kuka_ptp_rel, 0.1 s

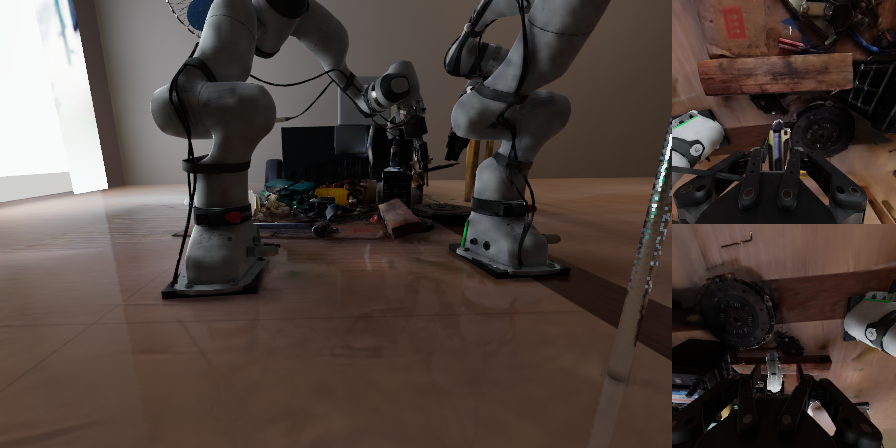R joints -8 -42 -11 -162 12 117 78, 304 -360 231, 4 30 -95, -99 16 1, 62. L joints -15 29 -48 -104 14 135 -145, 332 -278 196, -6 -27 -96, 98 -21 -1, 37. Camera -664 160 245, 97 -12 -23, -12 -99 0

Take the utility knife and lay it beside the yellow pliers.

R: PTP_REL {A1 0.19, A2 0.04, A3 0.16, A4 -0.33, A5 0.16, A6 0.53, A7 0.22}
R: GRIP(61.9)
L: GRIP(0.0)
